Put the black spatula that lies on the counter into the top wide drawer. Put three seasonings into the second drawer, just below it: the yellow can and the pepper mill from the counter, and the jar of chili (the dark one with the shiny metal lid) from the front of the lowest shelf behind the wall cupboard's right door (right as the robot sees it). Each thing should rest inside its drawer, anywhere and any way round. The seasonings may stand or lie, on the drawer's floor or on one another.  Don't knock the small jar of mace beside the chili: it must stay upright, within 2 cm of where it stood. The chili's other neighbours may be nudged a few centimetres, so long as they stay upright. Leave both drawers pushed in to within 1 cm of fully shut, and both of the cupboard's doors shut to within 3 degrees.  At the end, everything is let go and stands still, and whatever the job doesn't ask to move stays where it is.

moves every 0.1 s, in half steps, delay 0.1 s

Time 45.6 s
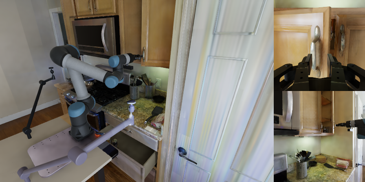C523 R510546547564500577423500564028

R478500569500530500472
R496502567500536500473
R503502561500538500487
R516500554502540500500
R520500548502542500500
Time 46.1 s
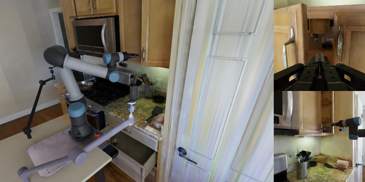C523 R507546563583500556444500583001

R535500534500548500500
R543500524500552502499
R553500507500554500499
R557500496500554500499
R543502481500536500499
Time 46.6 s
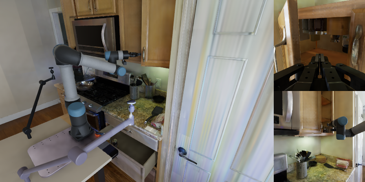C523 R515546567597500523477500597001

R523502476500520500499
R504502468
R499500465
R495500446
R491500432
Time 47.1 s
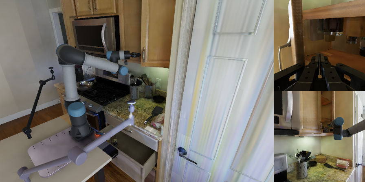C523 R518546560599500510490500599001

R489500408500490500499
R490500393500482500499
R496498386500474500499
R501498388500474500499
R509500395500474500499
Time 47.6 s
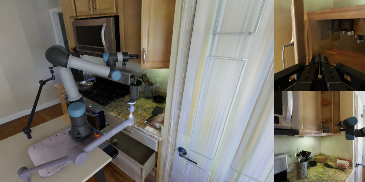C523 R516546540598500522478500598001

R511500398500474502499
R520500400500476502499
R522500400500474500499
R527502404500476500499
R528502408500476500499
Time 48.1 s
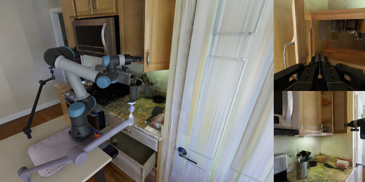C523 R519546515590500544456501590001

R527502427500482502499
R524500440500486500499
R515498469500494500499
R508498483
R503500495
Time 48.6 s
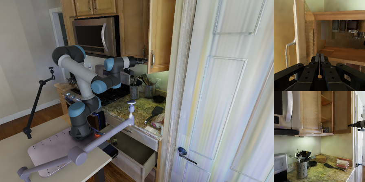C523 R523546505585500553447500585001

R503500495
R503500497
R503500497
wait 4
R496506526
R492510551
R491520597500498500499
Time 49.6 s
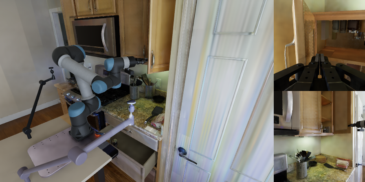C523 R523547506585500552448500585001

R493524619
R512528639
R530528637
R557526634
R566524630
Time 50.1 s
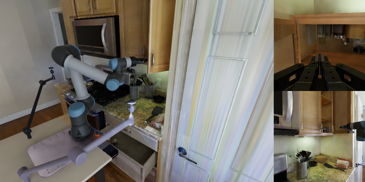C523 R528552537585500553447500585001

R575522627500502500499
R574522628
R570522621
R566522615502502500499
R552518590502502500540
